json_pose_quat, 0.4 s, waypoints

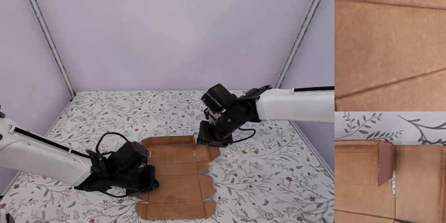R 314 -108 96, 28 30 -91, 7 -96 -29, 44. L 203 59 15, 27 -56 -78, 2 -81 58, 0. Camera -91 8 578, 77 2 -64, 2 -100 -2
{"right": {"position": [0.314, -0.108, 0.096], "rotation": [0.149, -0.978, -0.012, -0.144], "gripper": 0.044}, "left": {"position": [0.203, 0.059, 0.015], "rotation": [0.302, 0.943, 0.050, 0.128], "gripper": 0.000}}

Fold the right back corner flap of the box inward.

{"right": {"position": [0.275, -0.117, 0.069], "rotation": [0.280, -0.953, 0.004, -0.116]}, "left": {"rotation": [0.298, 0.945, 0.049, 0.126]}}
